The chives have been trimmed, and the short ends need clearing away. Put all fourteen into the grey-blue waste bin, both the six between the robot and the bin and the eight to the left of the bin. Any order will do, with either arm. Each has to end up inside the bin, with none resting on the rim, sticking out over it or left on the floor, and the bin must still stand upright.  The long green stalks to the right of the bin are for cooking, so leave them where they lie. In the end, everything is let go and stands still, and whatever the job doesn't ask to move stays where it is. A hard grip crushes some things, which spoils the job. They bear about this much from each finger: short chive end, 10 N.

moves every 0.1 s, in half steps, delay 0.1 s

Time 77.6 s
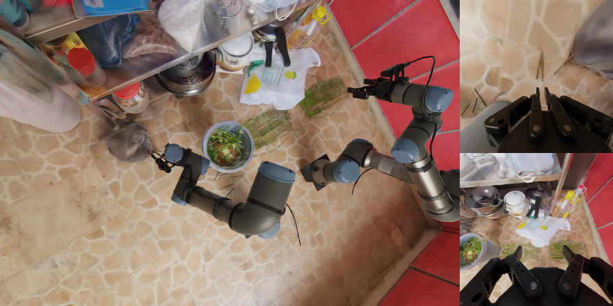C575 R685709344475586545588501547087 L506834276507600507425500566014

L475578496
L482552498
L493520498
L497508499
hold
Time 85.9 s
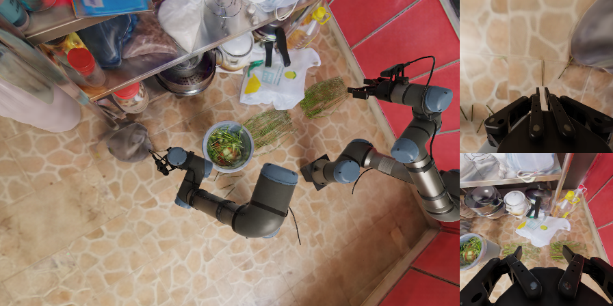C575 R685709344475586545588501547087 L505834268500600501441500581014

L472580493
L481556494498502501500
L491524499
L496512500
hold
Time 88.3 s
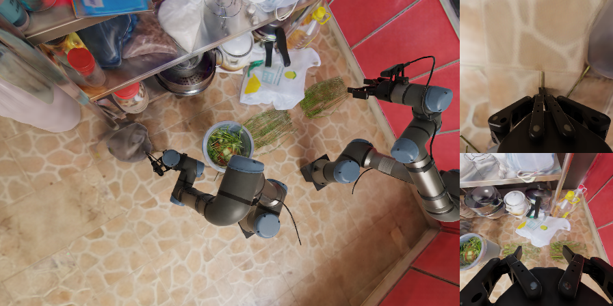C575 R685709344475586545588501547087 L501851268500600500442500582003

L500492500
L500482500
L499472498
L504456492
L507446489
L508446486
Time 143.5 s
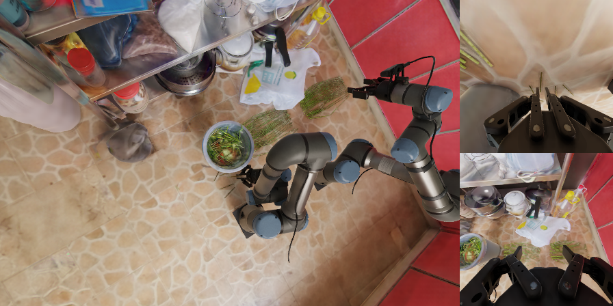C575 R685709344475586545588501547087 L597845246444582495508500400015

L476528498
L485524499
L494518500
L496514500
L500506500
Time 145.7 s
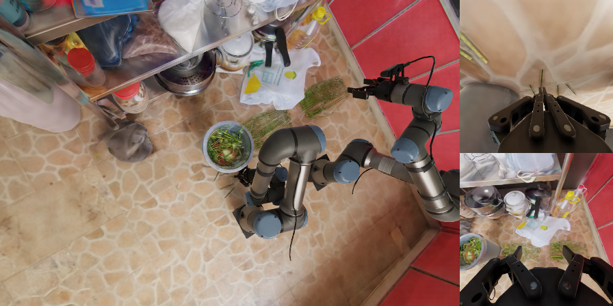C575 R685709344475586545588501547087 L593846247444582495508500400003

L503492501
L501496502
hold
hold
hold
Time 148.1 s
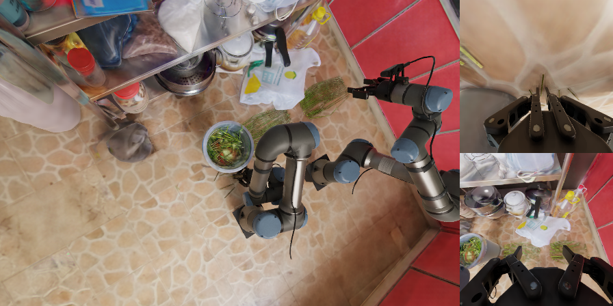C575 R685709344475586545588501547087 L593850247444582495508500400003

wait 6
L500498500
L500494500
L500492500
L500492500
L500494500
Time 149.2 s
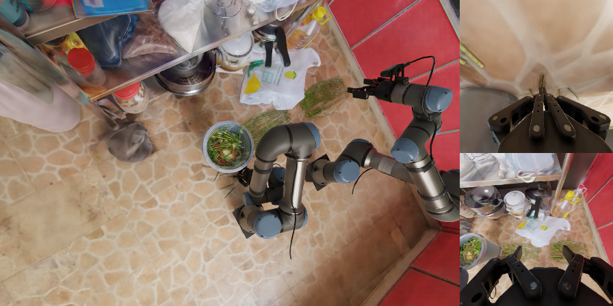C575 R685709344475586545588501547087 L593849247444582495508500400003

L500496500
hold
hold
hold
L500498500500500500514
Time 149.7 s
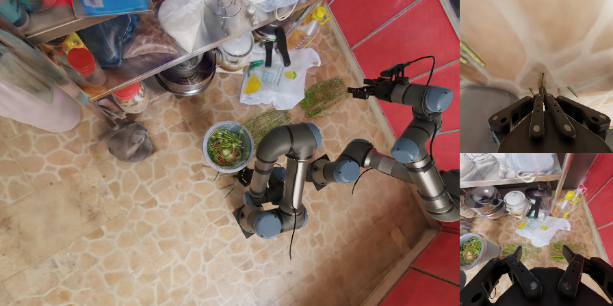C575 R685709344475586545588501547087 L593849247444582495508500400003

L500498500500500500512
L500498500500500500512
hold
L500502500
L499504498
L500508500
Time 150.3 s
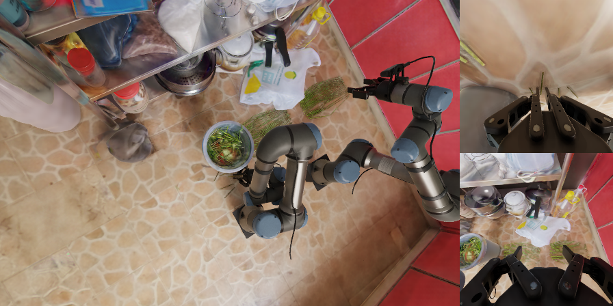C575 R685709344475586545588501547087 L593849247444582495508500400015

L500508500
L498506501
L500504500
hold
hold
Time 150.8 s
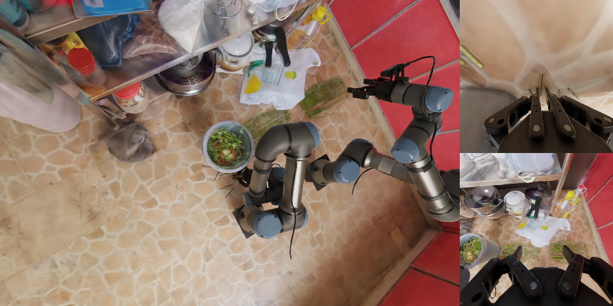C575 R685709344475586545588501547087 L593850246444582495508500400015

hold
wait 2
L500502500500500500494
L500502500500500500494
L500502500500500500494
hold
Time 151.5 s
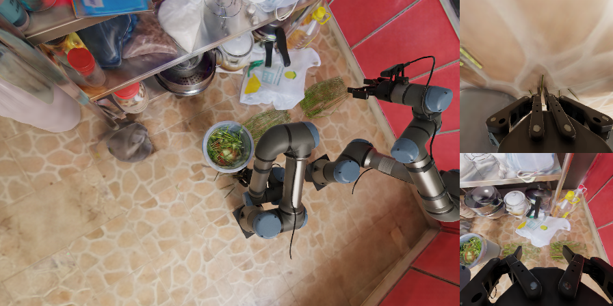C575 R685709344475586545588501547087 L593850246444582495508500400009

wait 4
L500500500500500500494
L500500500500500500494
L500500500500500500494
hold
L500498500
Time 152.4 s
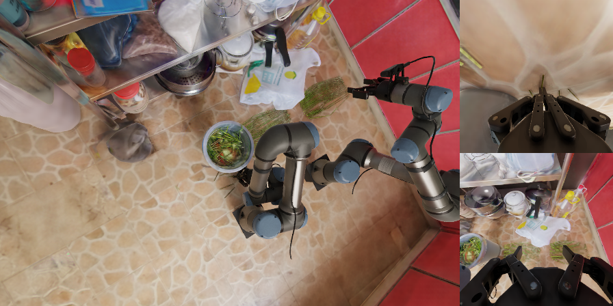C575 R685709344475586545588501547087 L593850247444582495508500400003

hold
L500494500
L500492500
L500492500
L500494500
L500496500
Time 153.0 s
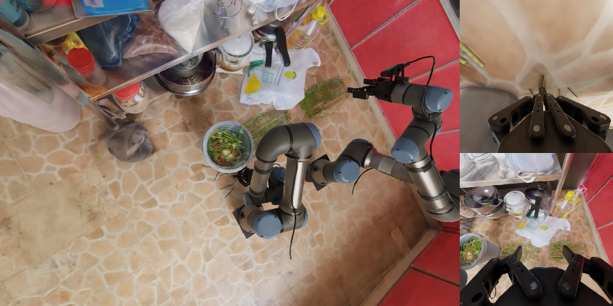C575 R685709344475586545588501547087 L593849247444582495508500400003

hold
hold
hold
hold
L500498500500500500517
L500500500500500500517
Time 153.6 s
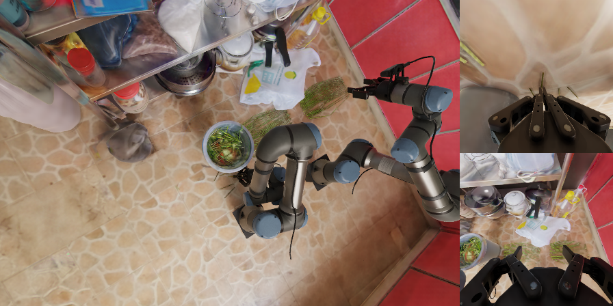C575 R685709344475586545588501547087 L593849247444582495508500400003

L500498500500500500517
hold
L502502499
L502506499
L502508499
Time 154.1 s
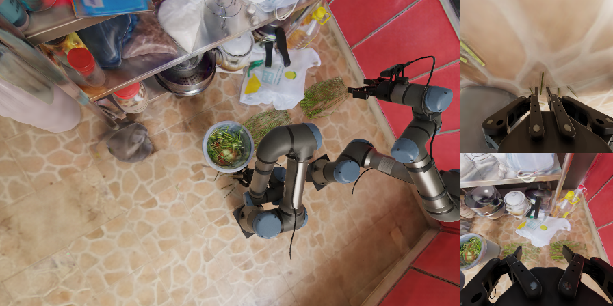C575 R685709344475586545588501547087 L593849246444582495508500400020

L498508501
L498506501
L498504501
hold
hold
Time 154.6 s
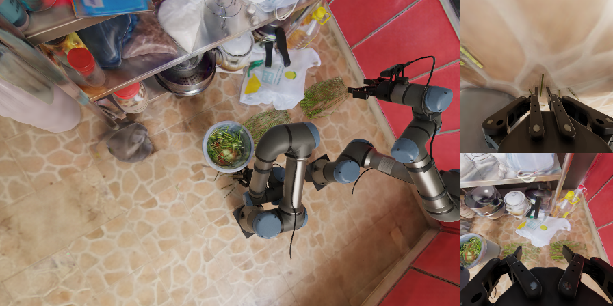C575 R685709344475586545588501547087 L593850247444582495508500400020

hold
hold
L500502500500500500494
L500502500500500500494
L500502500500500500494
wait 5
L500500500500500500509
L500500500500500500509
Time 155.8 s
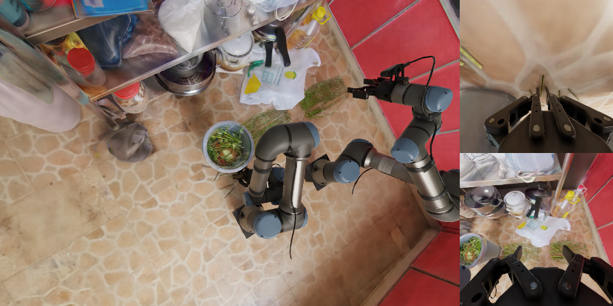C575 R685709344475586545588501547087 L593850247444582495508500400014

L500500500500500500509
hold
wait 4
L500500500500500500494
L500500500500500500494
L500500500500500500494
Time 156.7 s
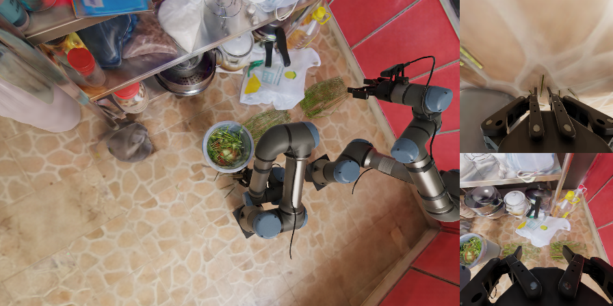C575 R685709344475586545588501547087 L593850247444582495508500400020

hold
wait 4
L500500500500500500506
L500500500500500500506
L500500500500500500506
hold
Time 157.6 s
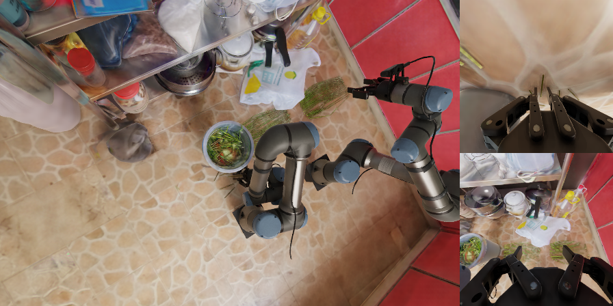C575 R685709344475586545588501547087 L593850247444582495508500400023

hold
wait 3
L500500500500500500487
L500500500500500500487
L500500500500500500487
L500498500
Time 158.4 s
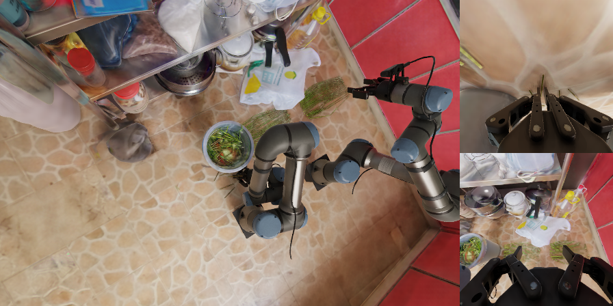C575 R685709344475586545588501547087 L593850247444582495508500400010

hold
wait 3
L500498500500500500512
L500496500500500500512
L500494500500500500511
L500494500
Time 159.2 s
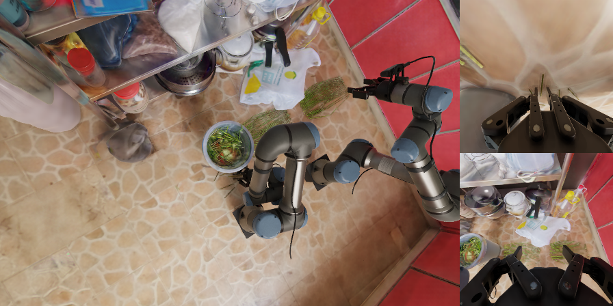C575 R685709344475586545588501547087 L593850247444582495508500400021

hold
hold
hold
hold
L500502500500500500491
L502504499500500500491
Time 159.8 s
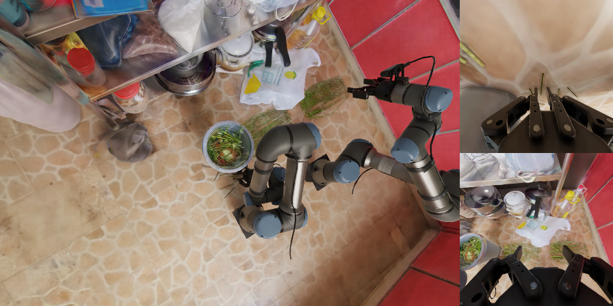C575 R685709344475586545588501547087 L593849247444582495508500400021

L502506499500500500491
L500506500
L500504500
L500504500
hold
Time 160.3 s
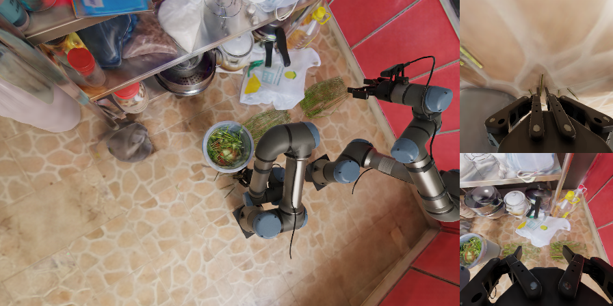C575 R685709344475586545588501547087 L593850246444582495508500400012

hold
hold
hold
L500500500500500500506
L500500500500500500506
L500500500500500500506
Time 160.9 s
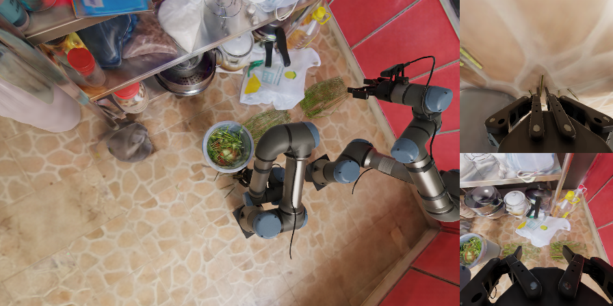C575 R685709344475586545588501547087 L593850246444582495508500400015

hold
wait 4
L500500500500500500494
L500500500500500500494
L500500500500500500495
hold
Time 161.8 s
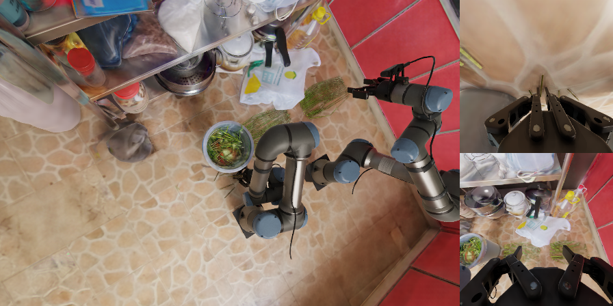C575 R685709344475586545588501547087 L593850246444582495508500400012

hold
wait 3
L500500500500500500490
L500500500500500500490
L500500500500500500490
hold
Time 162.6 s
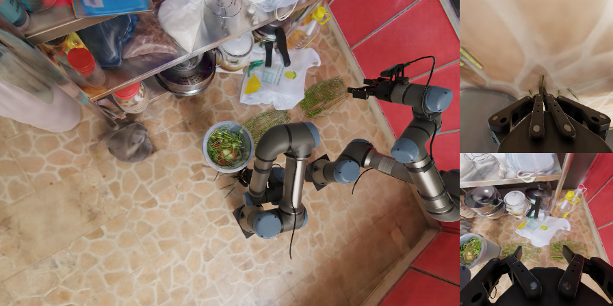C575 R685709344475586545588501547087 L593850246444582495508500400003

hold
L500498500
L500494500
L500492500
L500492500
L500494500
L500496500
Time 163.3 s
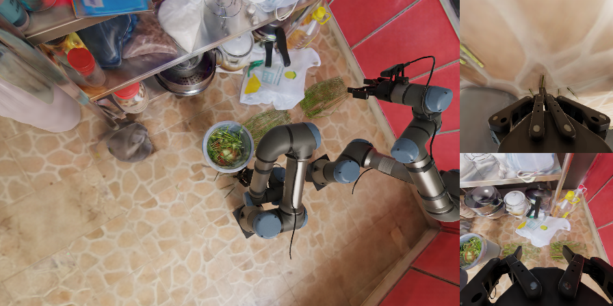C575 R685709344475586545588501547087 L593849246444582495508500400002

hold
hold
hold
L500490500
L502482499
L514462510
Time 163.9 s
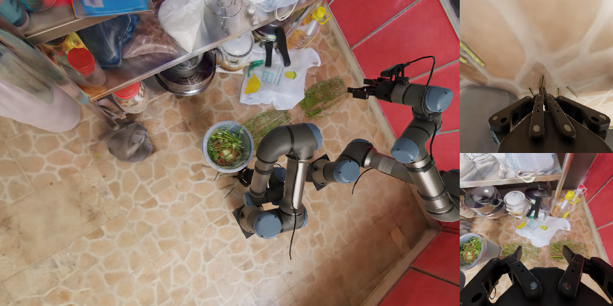C575 R685709344475586545588501547087 L593848246444582495508500400002

L525452516
L530448523
L528458519
L516460515
L508456510
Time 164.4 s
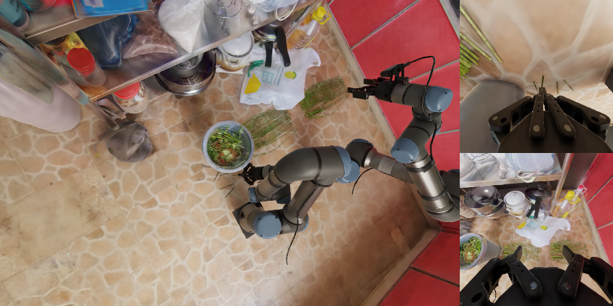C575 R685709344475586545588501547087 L598839249444582495508500400002

L496422501
L493390494
L489360487
L485358482
L477356479
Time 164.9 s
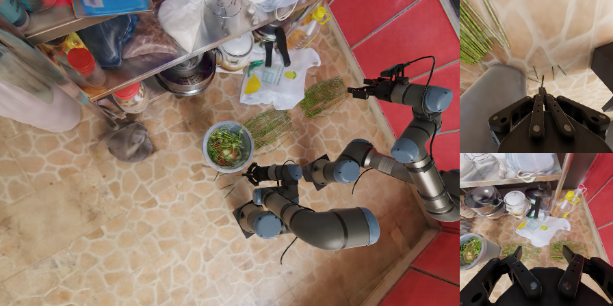C575 R685709344475586545588501547087 L597814248444583495508499400002

L471356479
L461358487
L456360495
L442374517
L437386532
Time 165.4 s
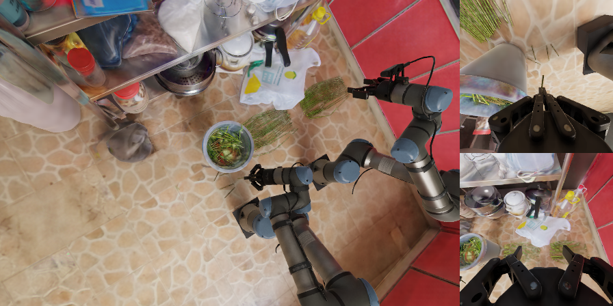C575 R685709344475586545588501547087 L590785245444582495508500400002

L431424562
L435452577
L440504599
L449530606
L472562591
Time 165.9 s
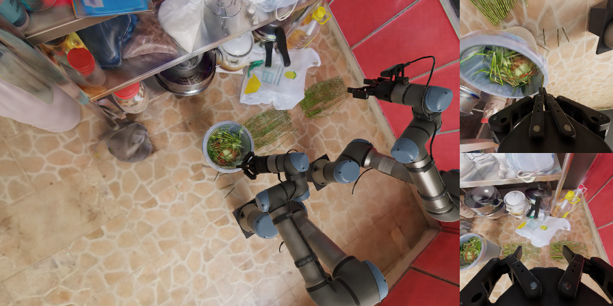C575 R685709344475586545588501547087 L575775263444582495508500400002

L488570572
L504562539
L506546521
L505520507
L501510504
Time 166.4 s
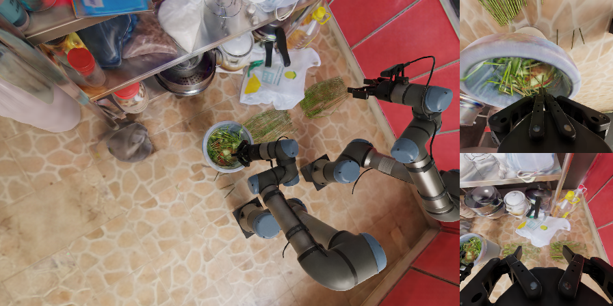C575 R685709344475586545588501547087 L574786273444583495508500400002

hold
hold
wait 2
L500500500500500500514
L500500500500500500510
L505486490500500500510
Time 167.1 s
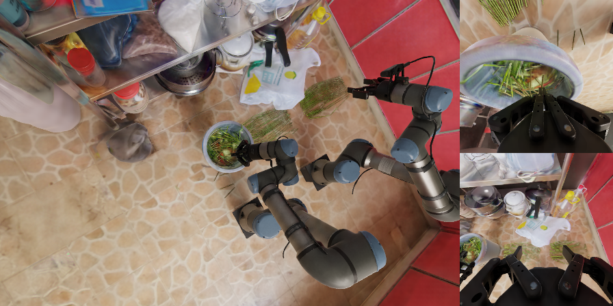C575 R685709344475586545588501547087 L574786273444582495508500400009

L508470482
L522444449500492500500
L532430424503486501500
L546444398505474502500
L549472390506470504500
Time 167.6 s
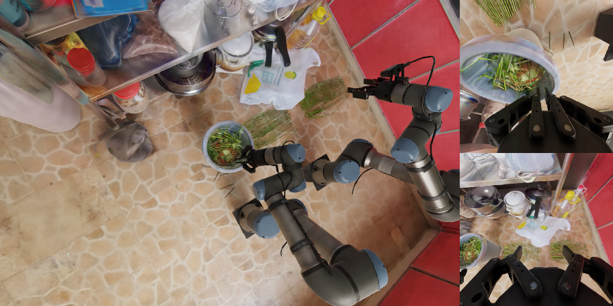C575 R685709344475586545588501547087 L578777263444582492514500401012

L550524388504464505500
L546554394504466505500
L537596410502466506500
L530612421502468506500
L521630437498468507500
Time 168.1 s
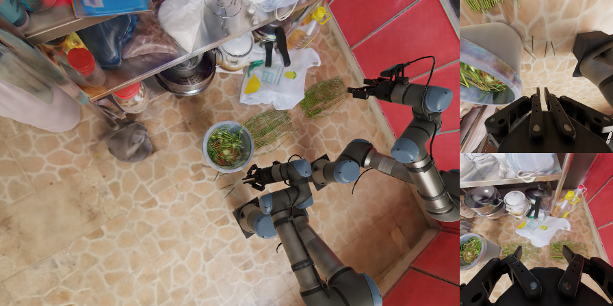C575 R685709344475586545588501547087 L588786240444581480539504408012

L516634445496468506500
L508640459491468505500
L503642463491468505500
L497644469489468504500
L494644472489470504500
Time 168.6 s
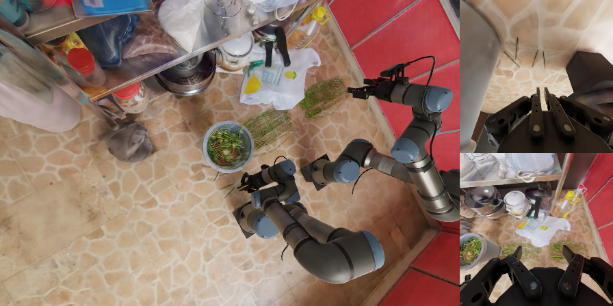C575 R685709344475586545588501547087 L591817229448577463561503421012

L492628479491478503500
L494612483492486503500
L496574489496494501500
L497552492
L499520498
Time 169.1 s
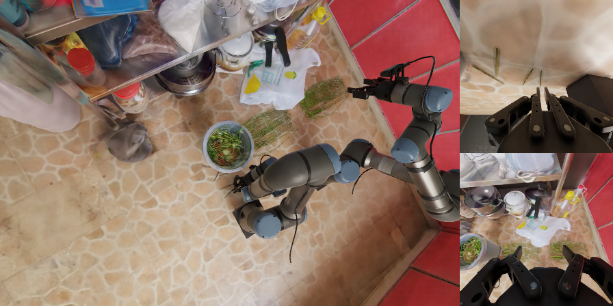C575 R685709344475586545588501547087 L589843225452573452571500429012

L499510498
hold
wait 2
L488512490
L475524477
L475530473
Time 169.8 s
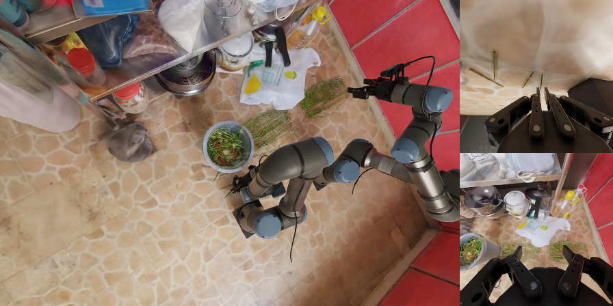C575 R685709344475586545588501547087 L588845224452573452571500429012

L484524480
L495516491
L498510494
L500506500
L501504502
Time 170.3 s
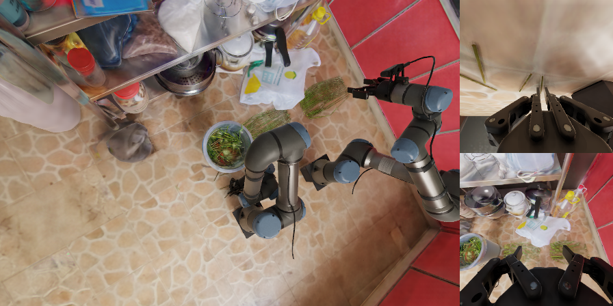C575 R685709344475586545588501547087 L585849221452573452571500429012

hold
hold
hold
hold
L500502500500500500490
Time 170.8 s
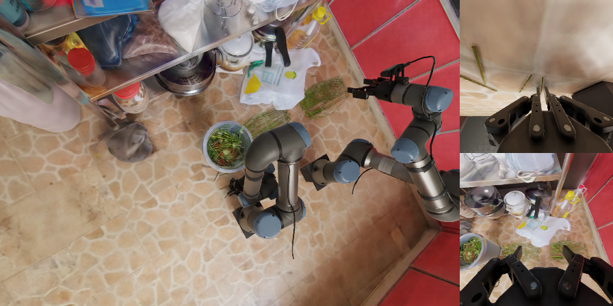C575 R685709344475586545588501547087 L585850221452573452571500429012

L500502500500500500490
L500502500500500500490
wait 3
L500498500
hold
L500494500
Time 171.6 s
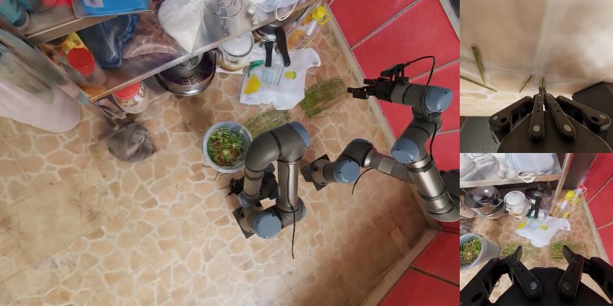C575 R685709344475586545588501547087 L585850221452573452571500429002

L500494500
L500492500
L500494500
L500494500
hold
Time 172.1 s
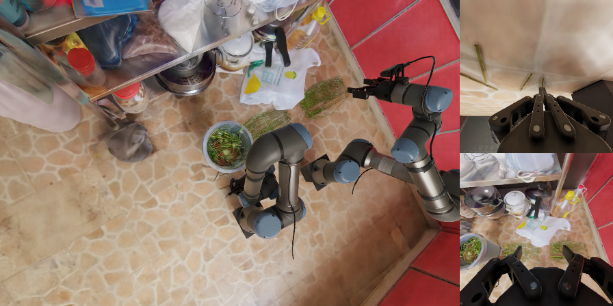C575 R685709344475586545588501547087 L585849221452573452571500429002

hold
hold
hold
L500490500
L500480500
L500462511
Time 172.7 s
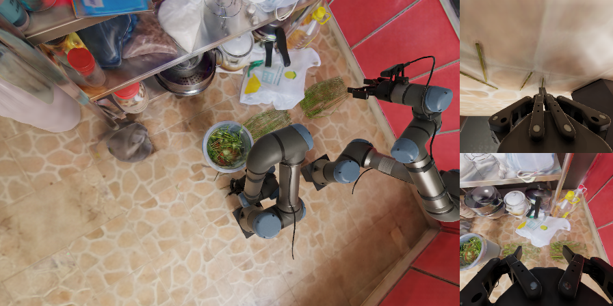C575 R685709344475586545588501547087 L585848221452573452571500429002

L501450519
L499450526
L498458524
L504462516
L509456512
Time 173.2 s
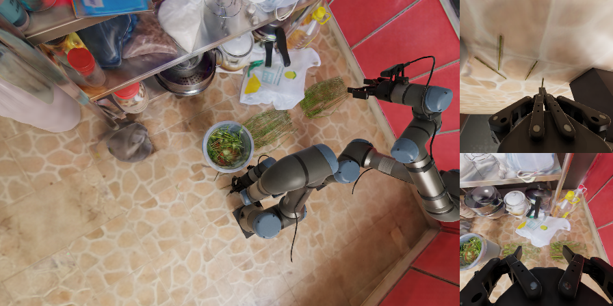C575 R685709344475586545588501547087 L586837225452573452571500429002

L515444507
L518434508
L522428507
L522428507
L522428507
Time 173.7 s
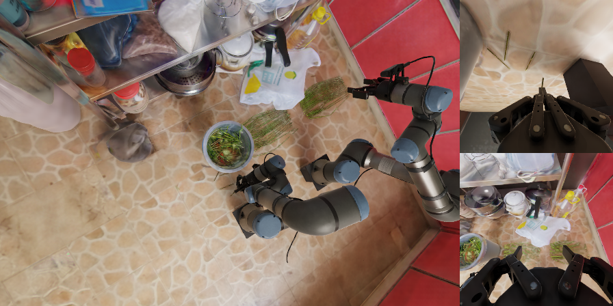C575 R685709344475586545588501547087 L589825226452573451571500429002

L520428508
L519428510
L517428511
L514428516
L511428517
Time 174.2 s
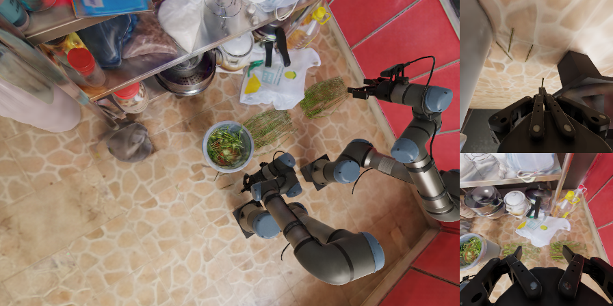C575 R685709344475586545588501547087 L594808228452573452571500429002

L507428525
L506428528
L501426538
L496426542
L484416566
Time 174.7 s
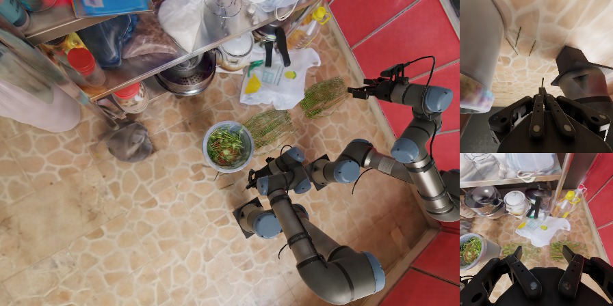C575 R685709344475586545588501547087 L595790235452573452571500429002

L477408581
L459412609
L451426620
L439466623
L438498615
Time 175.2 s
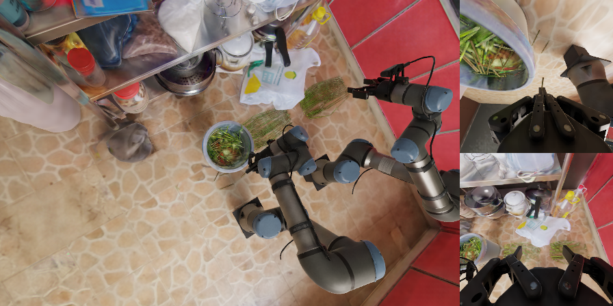C575 R685709344475586545588501547087 L586773258452573452571500429002

L444546585
L453570562
L472570527
L483552513
L494524502
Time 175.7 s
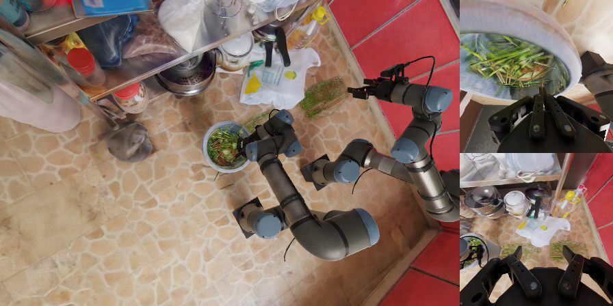C575 R685709344475586545588501547087 L577784271452573452571500429002

L496512500
hold
hold
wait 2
L498500501500500500514
L500500500500500500510
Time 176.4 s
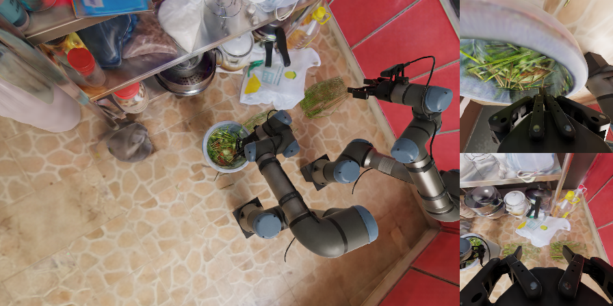C575 R685709344475586545588501547087 L577786271452573452571500429003

L505484496500500500510
L512468491
L537442474502506499500
L556430456504512499500
L578446435506520498500
